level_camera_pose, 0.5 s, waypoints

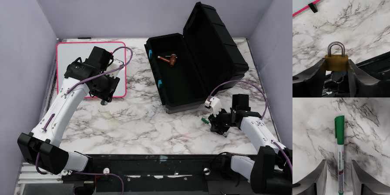R 318 929 362, -41 84 35, 67 2 74, 37. L -162 737 413, 16 92 35, 90 0 -44, 35. Camera 956, 0 88 48, 100 0 0
R579732340459584535567502574037 L460684353516592535590500456035

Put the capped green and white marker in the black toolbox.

R580735341460584536567501574037 L460684353516592535590500456000
